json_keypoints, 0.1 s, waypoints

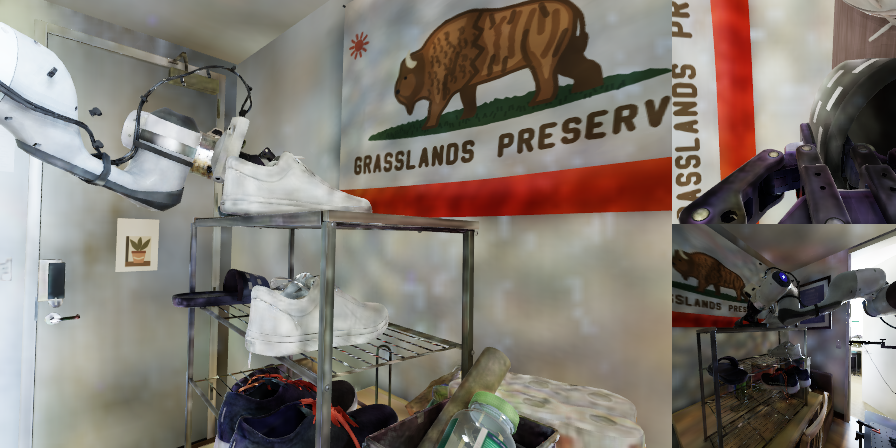R 752 229 703, 94 -23 -26, -26 2 -96, 19. Camera 276 -504 605, 64 76 2, 76 -64 3
{"arm": {"points": [638.9, 255.9, 733.8, 756.6, 228.5, 721.2, 746.5, 229.3, 684.0]}}

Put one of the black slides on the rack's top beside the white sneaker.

{"arm": {"points": [638.0, 254.6, 732.0, 758.9, 227.4, 731.1, 742.9, 228.8, 671.3]}}
